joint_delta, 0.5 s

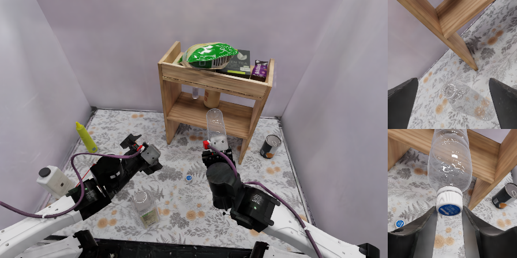R joints 61 59 60 -19 57 0, 259 -134 330, 99 4 -15, 8 -96 26, 29. L joints -44 56 42 9 -16 35, 300 108 294, 88 -47 -8, -42 -69 -60, 84. Camera -110 -50 866, 66 1 -75, 4 -100 3

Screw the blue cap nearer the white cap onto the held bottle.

R388541370794533565471 L610507485441566255501
